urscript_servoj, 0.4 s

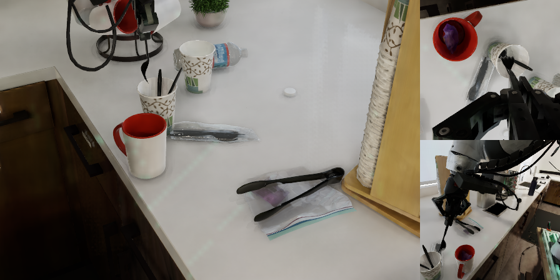R joints -22 5 49 -119 6 138 49, 553 302 283, 17 26 -95, 43 85 31, 8. Camera -66 -501 756, 57 58 -58, 71 -70 -1
servoj([-0.3824, 0.0885, 0.8562, -2.0700, 0.1037, 2.4156, 0.8573])
rq_move(233)

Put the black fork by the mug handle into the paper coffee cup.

servoj([-0.3366, 0.3485, 0.7899, -1.8093, 0.0727, 2.2217, 1.0894])
rq_move(255)
